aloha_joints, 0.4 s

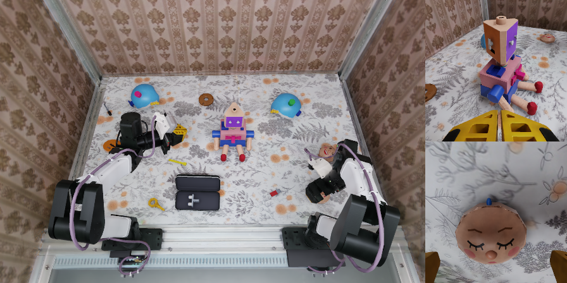R joints -21 69 35 -54 -1 -48, 157 -365 45, 2 -1 -100, 46 -89 2, 91. L joints -8 78 36 16 53 23, 323 126 187, 42 -87 -27, -90 -43 -1, 0. Camera -154 6 958, 49 2 -87, 0 -100 -3
[-0.146, 1.353, 0.629, 0.279, 0.922, 0.401, 0.00, -0.369, 1.198, 0.611, -0.950, -0.010, -0.843, 0.98]

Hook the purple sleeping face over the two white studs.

[-0.146, 1.353, 0.629, 0.279, 0.922, 0.401, 0.00, -0.377, 1.254, 0.545, -0.842, -0.012, -0.864, 0.98]
